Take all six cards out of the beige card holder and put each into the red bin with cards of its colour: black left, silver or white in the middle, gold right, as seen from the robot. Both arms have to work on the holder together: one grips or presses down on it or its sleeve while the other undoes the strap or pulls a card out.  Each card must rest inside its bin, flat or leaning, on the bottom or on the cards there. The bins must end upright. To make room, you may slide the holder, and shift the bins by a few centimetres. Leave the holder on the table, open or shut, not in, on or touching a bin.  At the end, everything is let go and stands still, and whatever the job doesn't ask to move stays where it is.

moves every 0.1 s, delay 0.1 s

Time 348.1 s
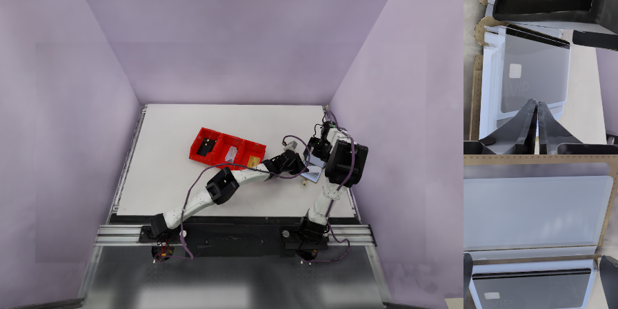C559 R609739382514598511586494449088 L596737372584540536549416478000

R497497493 L485549495494499513500
R497496493 L485549495494499513500
R498496493 L485549495494499513500
R498496493 L485549495494499513500
R498496493 L485549495494499513500
R497495493 L485549495494499513500
R497495493 L485549495494499513500
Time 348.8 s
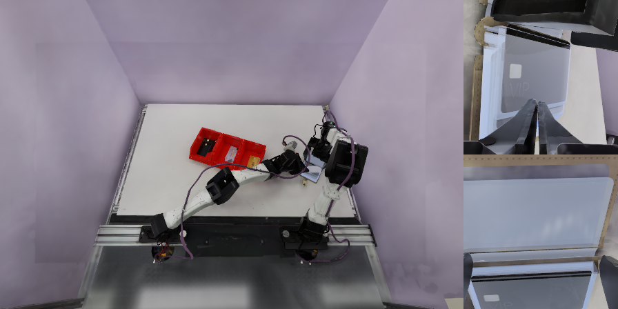C559 R609740382514598511586494449088 L596737372584540536549416478000

R498495493 L485549495494499513500
R498496494 L485549495494499513500
R498496495 L485549495494499513500
R498497495 L485549495494499513500
R499498496 L485549496494499513500
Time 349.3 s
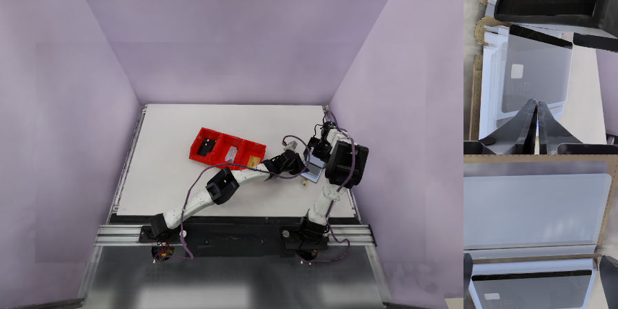C559 R609739382514598513586494448088 L596737372584540536549416478000

R499500496 L485549495494499513500
R499501497 L485549495494499513500
R499501497 L485549495494499513500
R499501497 L485549496494498513500
R499501497 L485549495494498513500
R499501497 L485549495494499513500
R499501497 L485549496494499513500
R499501497 L485549496494498513500
R499501498 L485549496494498513500
R499501498 L485549496494498513500
R499501498 L485549496494498513500
R499501498 L485549496494498513500
R499501498 L485549496494498513500
R499500498 L485549496494498513500
R499500497499501501500 L485549496494498513500
R499500497500502501500 L485549496494498513500
R499499497500503501500 L485549496494498513500
R499499497500503502500 L485549496494498513500
R499499497500504502500 L485549496494498513500
